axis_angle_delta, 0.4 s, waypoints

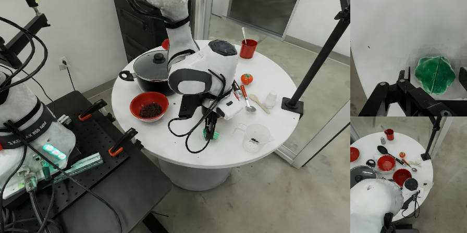R 428 -262 33, 0 0 -100, 83 55 0, 70. Camera 61 -467 594, 45 47 -75, 69 -72 -4

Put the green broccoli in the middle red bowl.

position: 0.1 -0.2 -0.4; rotation: -0.23 0.08 0.97 0.3; gripper: 7.0
